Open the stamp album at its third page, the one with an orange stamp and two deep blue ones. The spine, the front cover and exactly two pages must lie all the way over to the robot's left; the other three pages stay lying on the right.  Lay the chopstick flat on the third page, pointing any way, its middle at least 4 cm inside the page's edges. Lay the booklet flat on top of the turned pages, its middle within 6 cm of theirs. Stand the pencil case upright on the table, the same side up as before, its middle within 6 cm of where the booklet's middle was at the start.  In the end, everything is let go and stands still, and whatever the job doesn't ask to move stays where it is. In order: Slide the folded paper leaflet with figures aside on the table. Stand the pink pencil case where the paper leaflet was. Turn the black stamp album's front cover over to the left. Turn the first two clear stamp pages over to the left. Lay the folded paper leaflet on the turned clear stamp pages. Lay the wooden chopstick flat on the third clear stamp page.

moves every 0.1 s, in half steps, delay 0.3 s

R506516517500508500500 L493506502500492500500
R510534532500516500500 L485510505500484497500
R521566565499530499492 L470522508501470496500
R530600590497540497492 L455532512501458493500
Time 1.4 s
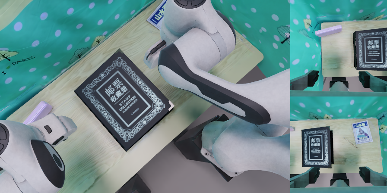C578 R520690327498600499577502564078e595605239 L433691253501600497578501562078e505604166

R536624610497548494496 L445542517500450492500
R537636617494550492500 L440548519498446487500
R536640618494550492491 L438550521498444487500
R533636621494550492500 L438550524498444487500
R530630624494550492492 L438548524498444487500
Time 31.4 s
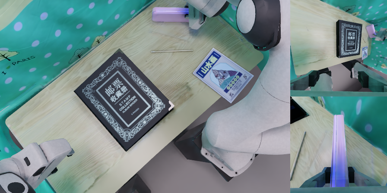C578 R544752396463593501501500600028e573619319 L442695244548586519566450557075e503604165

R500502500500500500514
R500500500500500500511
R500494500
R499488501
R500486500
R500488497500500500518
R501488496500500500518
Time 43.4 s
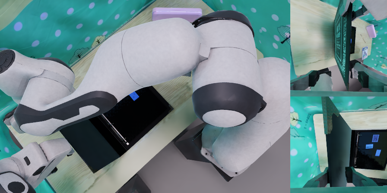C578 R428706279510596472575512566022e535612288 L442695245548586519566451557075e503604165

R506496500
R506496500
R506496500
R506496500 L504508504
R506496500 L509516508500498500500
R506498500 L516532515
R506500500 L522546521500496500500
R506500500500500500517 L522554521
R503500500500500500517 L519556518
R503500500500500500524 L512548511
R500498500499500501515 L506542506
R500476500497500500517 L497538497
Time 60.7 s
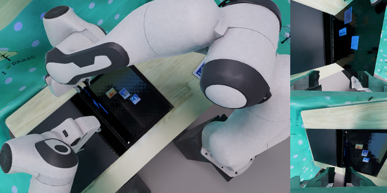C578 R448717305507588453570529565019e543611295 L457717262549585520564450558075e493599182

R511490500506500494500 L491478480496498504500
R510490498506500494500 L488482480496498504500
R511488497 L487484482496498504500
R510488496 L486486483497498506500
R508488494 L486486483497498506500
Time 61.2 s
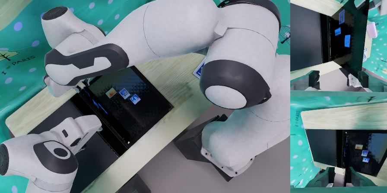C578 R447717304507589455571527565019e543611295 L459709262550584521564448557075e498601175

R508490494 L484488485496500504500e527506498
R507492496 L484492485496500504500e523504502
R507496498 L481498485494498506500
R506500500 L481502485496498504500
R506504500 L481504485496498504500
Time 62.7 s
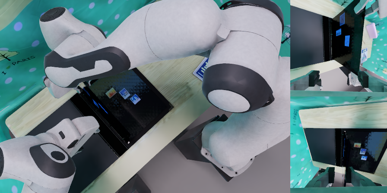C578 R448715304509589456571525566019e543610293 L458705260548586520565451558075e503602173

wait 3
R489502492
R477502483
R457504467504500499500
R437504450507500498500
R421506441507498498500
R413508438506498497500
R427510455 L507514507
R443512473 L514526514500498500500
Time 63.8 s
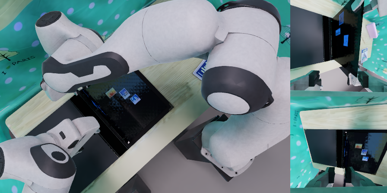C578 R445715301509591460571522566019e542610292 L458706260548586520565451558075e503602173

R462512494497500500507 L522538521
R473510505497502500507 L527544529
R479508505499502499523 L523546528500496494500
R482504502499500499519 L517546525501496493500
R482500499497500497528 L507544521500496492500
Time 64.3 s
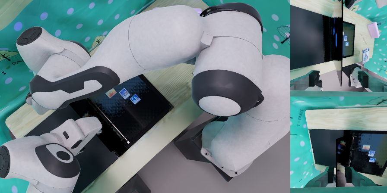C578 R437715293510592462570520568022e537612292 L459708260546587520566452558075e503602173

R482496496497500497517 L500542517500496492500
R484462499497500497513 L489544506501498493500
R489430500 L479546496501500493500
R515436525497504506500 L466554484501500493500
R543450550497510511500 L454560473503500491500
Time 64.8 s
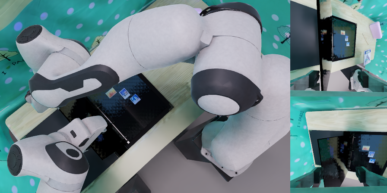C578 R436715294509592463571520568064e537612292 L461714261545587520565453560075e501601175

R578484575498514520500 L444570466503500491500
R602514593499514524500 L441578460500500492500
R614534601500516525500 L441584460498500493500
R616542598502516527500 L443590461498502493500
R612540594502516527496 L447596466497502494500
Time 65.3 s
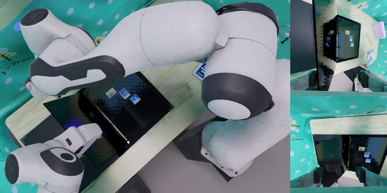C578 R438707301504593462572524565064e541609290 L457720257545587521565452559075e497600179

R608538593503516528500 L450600468497502494500
R606534589503516528500 L454602475498500493500
R605532584503518528500 L456602482500500492500
R606532577502520527500 L462602488500500492500
R609530572502522527500 L464600491500498492500
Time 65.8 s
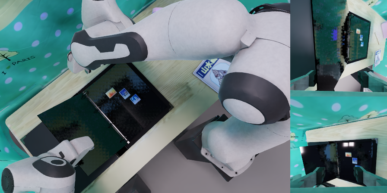C578 R460717325482592464574537557057e552604287 L448734247544587521565453559075e484598191

R613530562502526527500 L467594493498498493500
R616528556500528525500 L470588493498498493500
R620526546500530525500 L469574492500498494500
R624524539500534525500 L467564491
R626522530502536524500 L462546485
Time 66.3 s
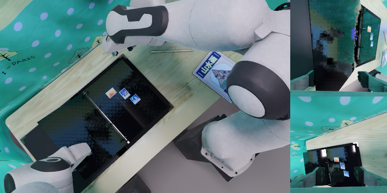C578 R482725341461587469574549546058e558603287 L443748243546587520565452559075e469601204

R631522523500540523500 L457534481
R633520515500542523500 L457506478
R635518508499544524500 L459484477
R634516502498544526500 L463446481
R634512499496546527500 L466410486499498499500
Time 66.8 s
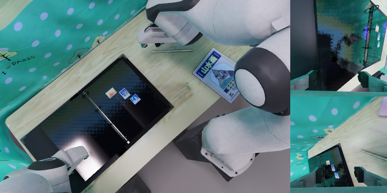C578 R508732350443580480575560527058e563602288 L439754240546587520564452559075e461604210

R631510496498546528500 L460378504496494510500
R627508492500548528500 L459360516495492523500
R623506482503548528500 L459352528489490534500
R618506475506548528500 L462352530487490540500
R613504464508550527500 L464354532485488544500
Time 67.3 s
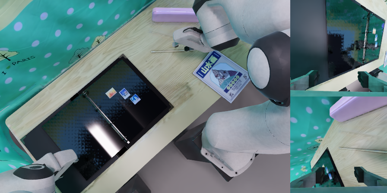C578 R537738350431573498573569502058e571602288 L431743238544588517567455559075e468601201

R611502457510550527500 L462360530482490544500
R608500449513552527500 L465386522484490537500
R608498443515552525500 L468408516486492529500
R608500437516554524500 L476446507490494516500
R606502436516554524500 L484476502493494504500
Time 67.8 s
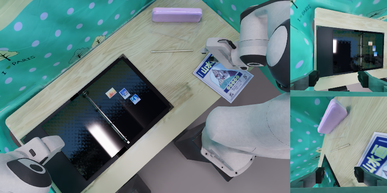C578 R562742342425563521560578482058e580602288 L422716246516598510574481565075e492599184

R603512427516552521500 L491496497493496499500
R600524422514548517500 L493504496493496496500
R596540412512546514500 L494504497496496496500
R592554405512544511500 L493504499496496496500
R578572414507536507500 L493504502
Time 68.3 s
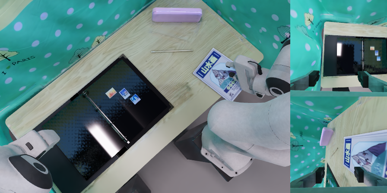C578 R583743328431552550542585469058e590603284 L419706247504600508574492567075e502600180

R567586422503526503500 L493504502
R550596451500514500500 L493504504
R538602472496504499500 L496506504
R520590502 L496506504
R505576524 L497506503
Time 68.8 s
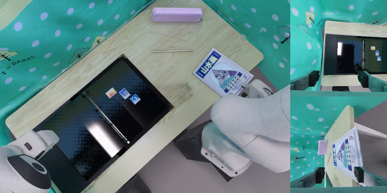C578 R597752310445549568530587462058e606609288 L419706247505600506573492568075e502600180

R491558541
R484544551 Le506500508
R487532548 Le509502506
R489526543
R496520533504500496500
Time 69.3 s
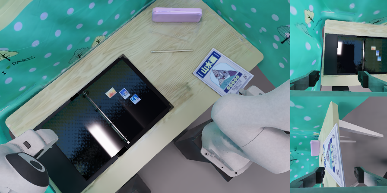C578 R598764309446551567530586458058e618621299 L419707247507600505572492568075e500600182

R503518525504500496500 L503498500
R506518520 L504498501
R509518517 L504498501
R509518517 L504498501
R507518515
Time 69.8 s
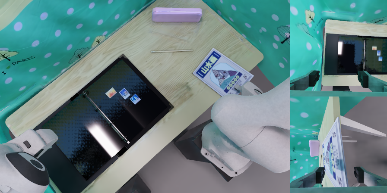C578 R595766313445551566530586459058e617623302 L418707247506600504572493569075e500600183

R506516514
R502512510
R500508506
hold
hold
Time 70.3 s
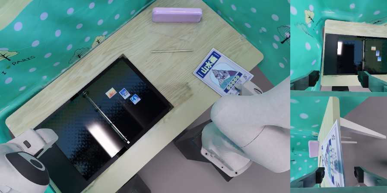C578 R596767314447551567531586459058e618624304 L419707247507600505572492569075e500600183

R501494499
R503494500
R503494500
R503494500
R503494500
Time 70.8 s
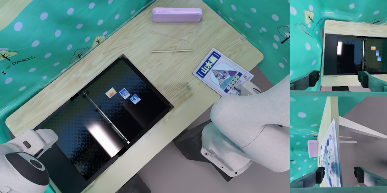C578 R596769315446551567531586460058e618626306 L418707247507600506572491568075e500600183

R503494500
R503494500
R503494500
R503494500
R503494500
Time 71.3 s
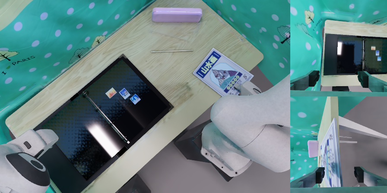C578 R596769315446551567531586460058e618626306 L419707247506600506572492568075e501600182

R500494500500502500495
R500494500500502500495
R500494500500502500493
R499494499500502500493
R497496497500502500493
R497498497500502500493
R497498497500500500495
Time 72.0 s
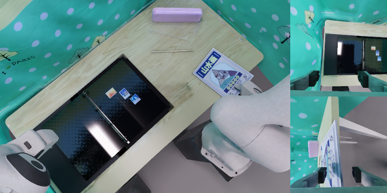C578 R596768315446551567532586460044e618626306 L419707247506600506572492568075e501600182

R499500499500500500493
hold
hold
hold
hold
